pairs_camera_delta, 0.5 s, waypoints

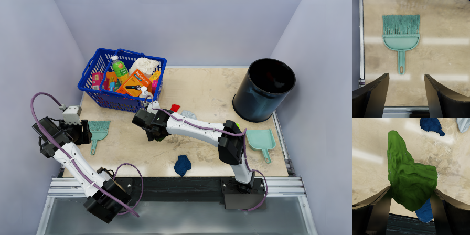R -76 74 918, -9 0 100, 95 -30 8, 59. L -403 73 854, -2 -28 96, 100 -1 2, 55. Camera 978, 1 -48 -88

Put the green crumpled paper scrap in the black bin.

R: position x=+185 y=-117 z=-63 rotation rx=+0.6 ry=+1.2 rz=+0.1 grip=-3 | L: position x=+0 y=+0 z=+0 rotation rx=-0.1 ry=+0.1 rz=-0.1 grip=+1
